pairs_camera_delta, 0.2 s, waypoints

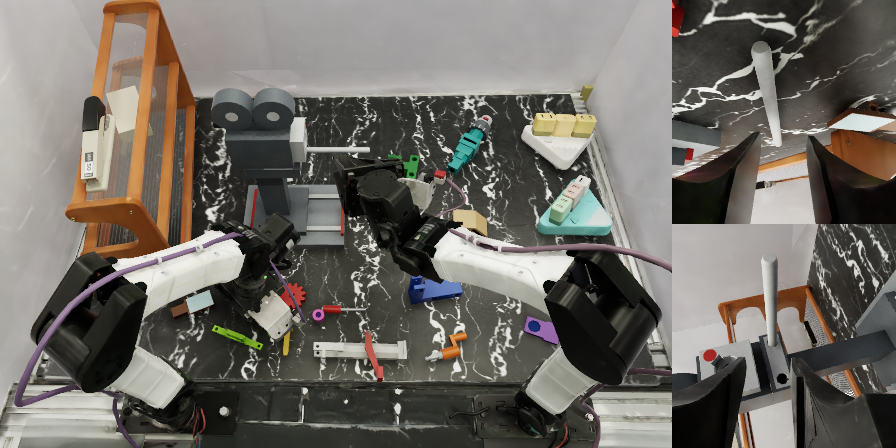R 12 -98 885, -21 -65 73, 3 75 67, 34. L -193 111 973, -18 37 91, -69 61 -38, 33. Camera 921, -4 -52 -85

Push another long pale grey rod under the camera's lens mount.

R: rotation rx=-0.1 ry=-0.1 rz=+0.0 grip=+1 | L: position x=+0 y=-3 z=+16 rotation rx=+1.4 ry=+1.4 rz=-0.9 grip=-1
